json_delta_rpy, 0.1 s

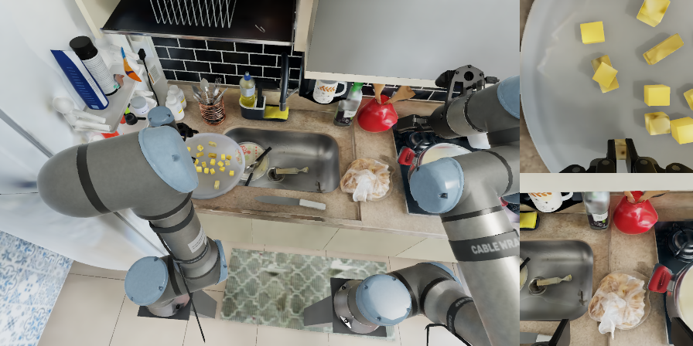R 377 -363 431, 50 1 -87, -1 -100 -2, 88. L 452 351 27, 0 0 -100, -15 -99 0, 13. Camera -99 10 970, 51 3 -86, 7 -100 1

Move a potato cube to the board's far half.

{"left": {"grip": 0.00}}
